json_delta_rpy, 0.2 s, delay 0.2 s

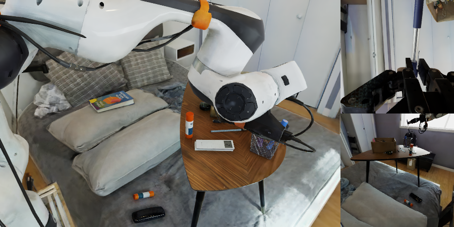R 721 -225 252, 91 27 -32, -27 96 5, 11. Camera 131 -523 575, 47 66 -58, 81 -59 -2

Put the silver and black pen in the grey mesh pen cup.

{"arm": {"position": {"x": 0.8, "y": 0.1, "z": -30.5}, "grip": 0.00}}
